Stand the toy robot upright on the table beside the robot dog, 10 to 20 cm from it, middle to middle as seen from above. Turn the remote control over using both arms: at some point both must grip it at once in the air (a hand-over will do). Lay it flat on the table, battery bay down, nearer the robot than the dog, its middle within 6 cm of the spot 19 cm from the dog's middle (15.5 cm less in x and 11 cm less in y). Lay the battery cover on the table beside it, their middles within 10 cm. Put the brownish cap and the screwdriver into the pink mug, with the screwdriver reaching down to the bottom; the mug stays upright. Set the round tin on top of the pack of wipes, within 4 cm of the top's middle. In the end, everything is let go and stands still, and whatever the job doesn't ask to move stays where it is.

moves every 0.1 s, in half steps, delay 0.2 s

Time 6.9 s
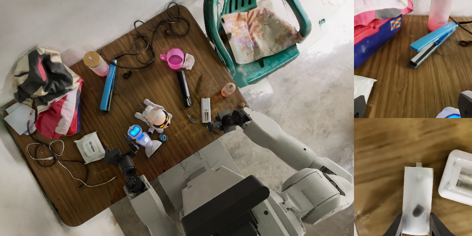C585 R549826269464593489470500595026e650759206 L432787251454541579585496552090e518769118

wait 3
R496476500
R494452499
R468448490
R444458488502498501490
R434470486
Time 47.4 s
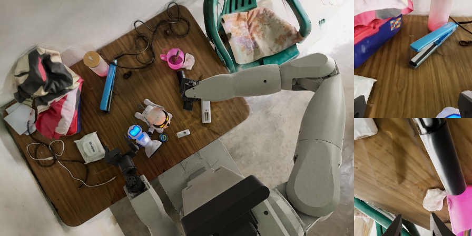C585 R520797313509594533403502523027e619719304 L432787251454541579585496552090e518769118

R528518449493492500500
R527516444495488501500e536516475
R532516431492486502500e542520469
R531520441491492499500
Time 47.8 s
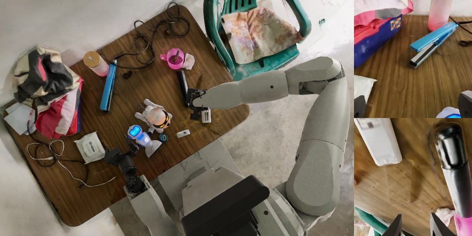C585 R525800302506595529401502516027e625720301 L432787251454541579585496552090e518769118

R533522445491492499500
R528518442493490503500
R528514438493488503500
R528514449493490500500e530514474
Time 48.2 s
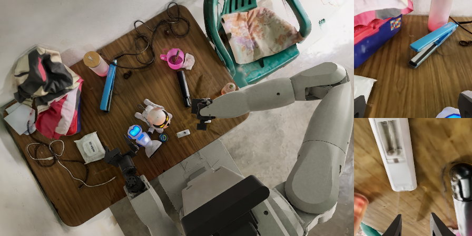C585 R530804291504597525400501509027e631723297 L432787251454541579585496552090e518769118

R522524464494492499500e524520472
R514530476496494500500
R513532478496494500500
R508524486497494501500
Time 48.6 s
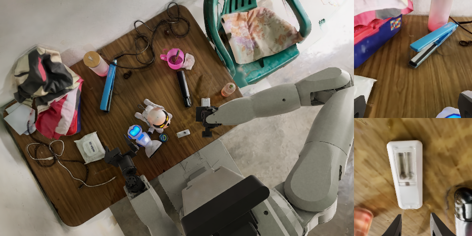C585 R534807283501598522400500502027e635725293 L432787251454541579585496552090e518769118

R507518492497496501500
R507516492
R507514492497498501500e511512486
R507514492497496501500e512512484
